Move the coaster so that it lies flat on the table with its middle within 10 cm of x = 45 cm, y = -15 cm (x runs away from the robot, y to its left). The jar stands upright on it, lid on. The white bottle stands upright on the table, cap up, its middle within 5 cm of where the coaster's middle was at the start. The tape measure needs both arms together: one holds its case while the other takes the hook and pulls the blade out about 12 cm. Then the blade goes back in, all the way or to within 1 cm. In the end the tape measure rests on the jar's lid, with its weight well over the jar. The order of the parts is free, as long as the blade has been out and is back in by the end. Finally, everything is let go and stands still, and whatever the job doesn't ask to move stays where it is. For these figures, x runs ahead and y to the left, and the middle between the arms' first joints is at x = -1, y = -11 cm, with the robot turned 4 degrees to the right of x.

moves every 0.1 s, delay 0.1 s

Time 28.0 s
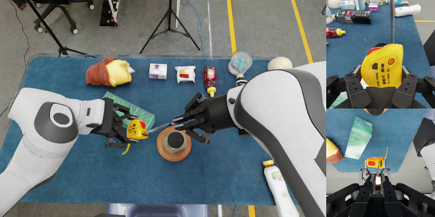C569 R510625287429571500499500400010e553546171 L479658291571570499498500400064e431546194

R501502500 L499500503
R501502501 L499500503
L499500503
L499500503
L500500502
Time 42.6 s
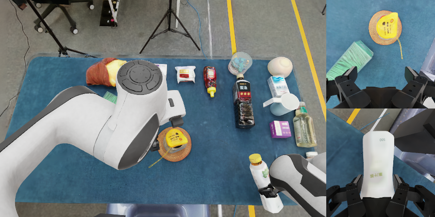C569 R595692245480597484419475447056e559546189 L490649288498600500526501403085e438546188

R452477511517484517490 L496504494
R451479512517484518490 L496504494
R450482513517484518490 L496502496
R449483514517484519490 L497501497
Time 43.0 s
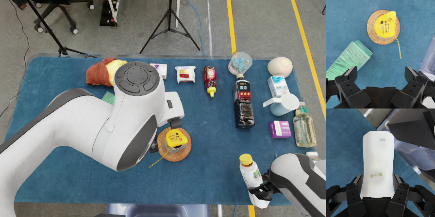C569 R584690248467594494432472433056e556546184 L490650287499600499525499403085e438546188

R448485515517484519490 L499499499
R448485515518484519490
R447486516518484519490
R447486517518484520490 L502500501
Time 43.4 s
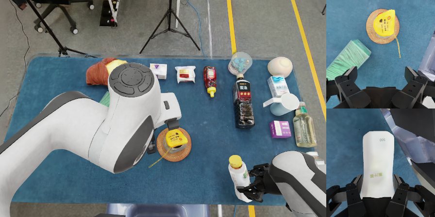C569 R570689251451587503448474419056e557546183 L489649286500600499525499403085e438546186

R447487517517484520490 L501501501
R448488518517484521490 L501501502
R448489519517484521490 L500501502
R449489520518484521490 L501501502
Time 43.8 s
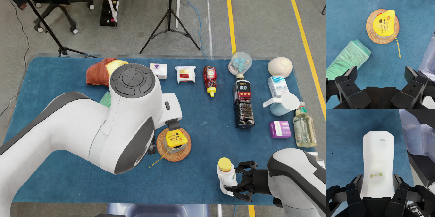C569 R559689252439579507462478410056e559546186 L489649286500600499525499403085e438546186

R450489522517485521490 L501501502
R454488523516486520490 L501501501
R461488522514488517490
R466487521513490515490
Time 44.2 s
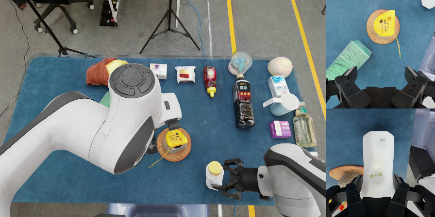C569 R547690255427567508476485404056e561547193 L489649286500600499525500403085e438546186

R470487520512491514490
R472485519511492513490
R474485518510493512490
R475485517509494511490
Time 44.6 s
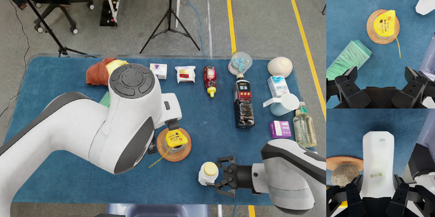C569 R542690256421561507484491402056e563548200 L489649286500600500525500403085e438546186

R478484516507495509490
R478484515507495509490
R477483515508495509490
R475483516508495510490
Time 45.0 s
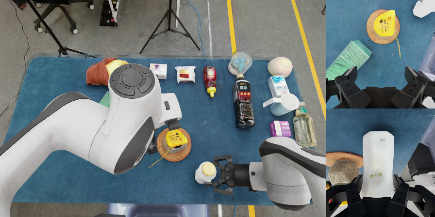C569 R539691257418557506488494401056e564549204 L489649286500600500525500403085e438546186

R477483515507496509490
R480483514506497508490
R482483513505497507490
R484483513505497507490
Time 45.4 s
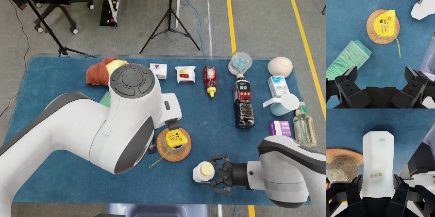C569 R538691258417555506490496401056e564550205 L489650286500600499525499403085e438546186

R484482513505498507490
R484482513505498507490
R486485511504498505490
R490490507503498503490
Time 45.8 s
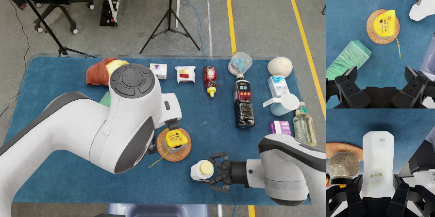C569 R535688260415552507491498400056e564550206 L489650286500600499525499403085e438546186

R495494503
R498497500
R501498499
R501499498
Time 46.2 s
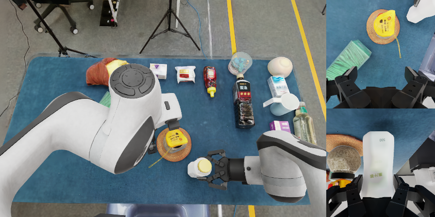C569 R533687262414550506493500400056e564550206 L489650286500600499525499403085e438546186

R501499498
R501508498
R501516498
R502520498
R502523498
R503524499
R504523501
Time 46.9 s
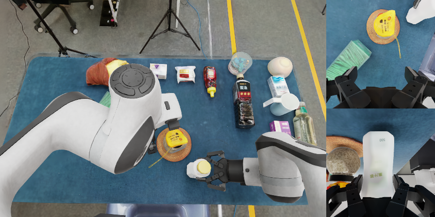C569 R533689261413549507492500400056e564551209 L489650286500600499525499403085e438546186

R504518502
R504514502
R503511502499500498529
R503509502499500498529
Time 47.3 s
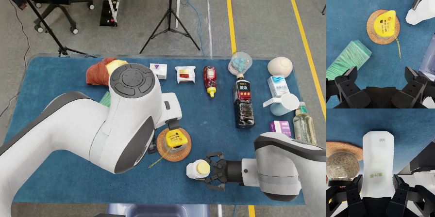C569 R533692261413549507492500400056e565552212 L489649286500600500525500403085e438546186

R503508502499500498529
R503508501499500498522
R502509499499500498513
R502509497499500499505
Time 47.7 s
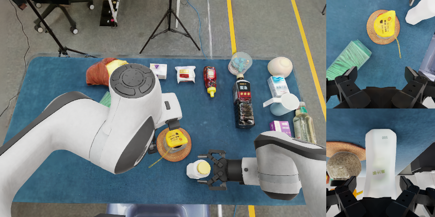C569 R533692262413549507492501400082e565553213 L489649286500600500525500403085e438546186

R501507498
R501504499
R501502500
hold
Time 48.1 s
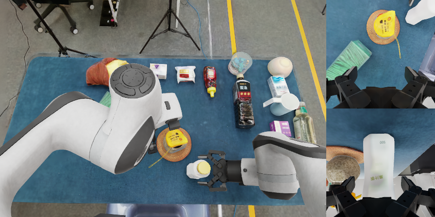C569 R534695261413550507492499400085e566553214 L489649286500600500525500403085e438546186

hold
hold
hold
R508494499
R516489499
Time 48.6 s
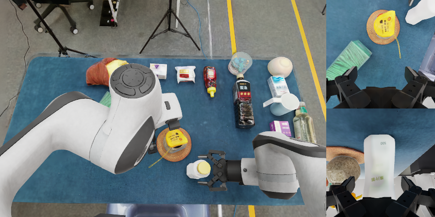C569 R534695261414550507492500400085e566553214 L489650286500600499525499403085e438546186

R526483498
R533476496
R535468495
R534462495
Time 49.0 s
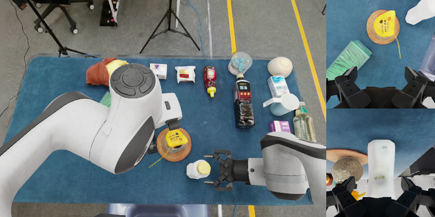C569 R541693262414551508492501400085e568553213 L489650286500600499525499403085e438546186

R530453494
R527446494
R520448493497499500500
R514452493497499500500
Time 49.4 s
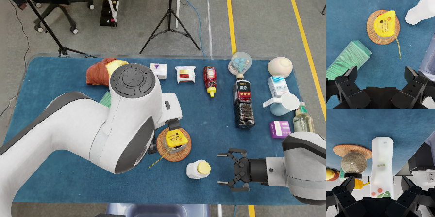C569 R551683262414550508492502400085e568550205 L489650286500600499525499403085e438546186

R506466492497499500500
R501478491497499501500
R498487490496499501500
R497491489496499501500
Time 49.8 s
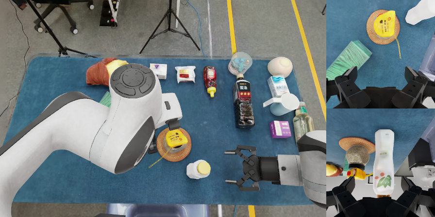C569 R554675263414551509492503400085e566548197 L489650286500600499525499403085e438546186

R498493489496499501500
R498493489496499501500
R498493491
R498494494
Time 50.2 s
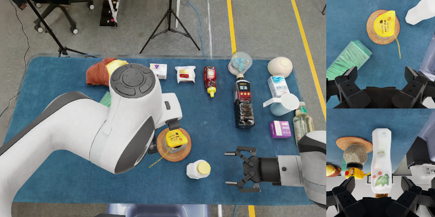C569 R554674261414550507493501400085e566548196 L489650286500600499525499403085e438546186

R498495497
R498497499
hold
hold
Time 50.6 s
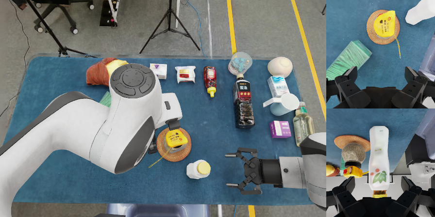C569 R553673260414550506492499400085e565547194 L489650286500600499525499403085e438546186

R499502501
R500503501
R501502501
R501502501
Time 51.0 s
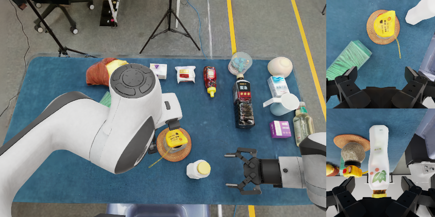C569 R553672260414550506493500400085e565547193 L489650286500600499525499403085e438546186

R501502501
R501502501
R501503501
R501502501
R501502501
R501502501
R501502501
R501502501
R501502501
R501502501
R501501502
hold
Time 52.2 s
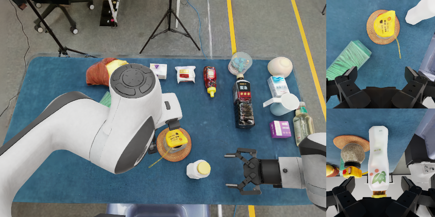C569 R553673259414550506492499400085e565547194 L489650286500600499525499403085e438546186

hold
hold
hold
hold
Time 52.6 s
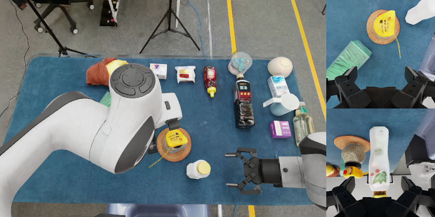C569 R553673260414550506492499400085e565547194 L489649286500600499525499403085e438546186

hold
hold
hold
hold
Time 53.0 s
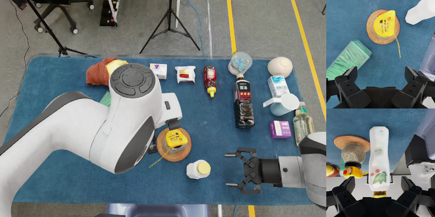C569 R553673260414550506493499400085e565547194 L489649286500600499525499403085e438546186

hold
hold
hold
hold
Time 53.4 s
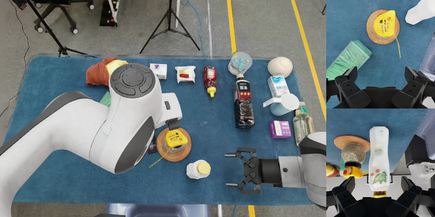C569 R553673260414550506493499400085e565547194 L489649286500600499525499403085e438546186

hold
hold
hold
hold
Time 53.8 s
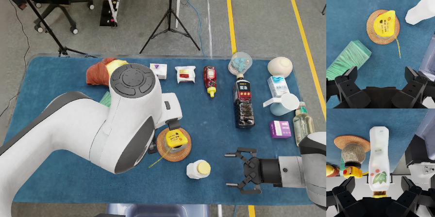C569 R553673260414550506493499400085e565547194 L489649286500600499525499403085e438546186

done
